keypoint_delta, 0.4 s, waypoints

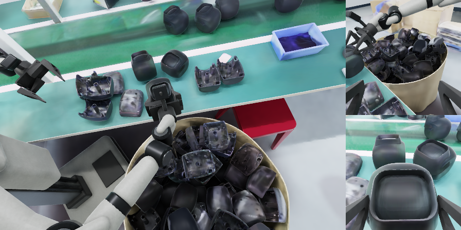R -101 607 343, -24 33 91, 97 1 25, 81. L -455 504 326, 80 19 -57, -59 9 -80, 89. Camera 752, -9 92 39, 100 10 0

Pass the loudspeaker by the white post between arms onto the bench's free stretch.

R511501511542500511462499489 L500500500497500496503500504
